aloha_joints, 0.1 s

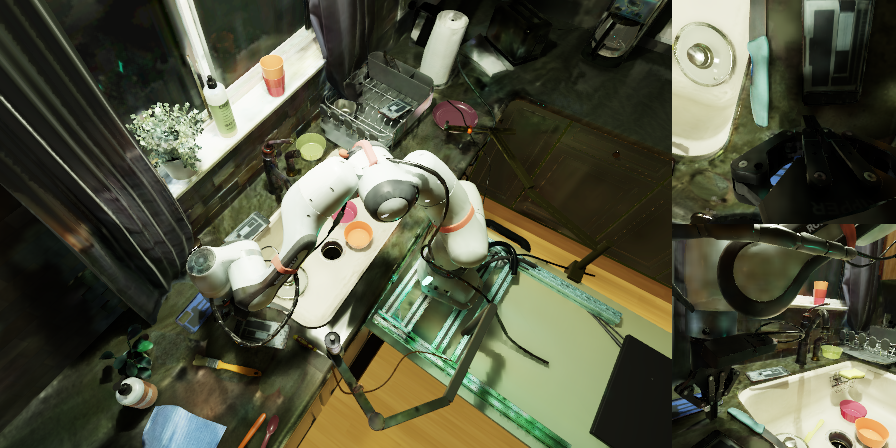R joints 35 37 20 -94 -17 130 38, 545 -424 41, 1 -1 -100, 92 39 1, 3. Camera 652 64 1182, -41 -32 -85, -62 79 0
[0.609, 0.646, 0.354, -1.648, -0.289, 2.271, 0.665, 0.04]

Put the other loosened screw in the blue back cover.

[0.613, 0.734, 0.307, -1.501, -0.273, 2.249, 0.732, 0.00]
